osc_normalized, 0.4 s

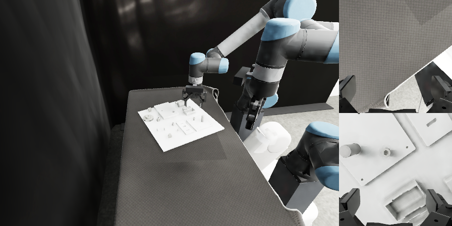R 395 -201 87, 1 0 -100, 95 -30 1, 76. L 325 253 311, 0 0 -100, -66 -75 0, 85. Camera 672 709 696, -12 -81 -57, -99 15 -1

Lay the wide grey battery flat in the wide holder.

[0.116, -0.338, -0.061, 0.000, 0.003, 0.409, -0.78, 0.000, 0.000, 0.000, 0.000, 0.000, 0.000, -1.00]
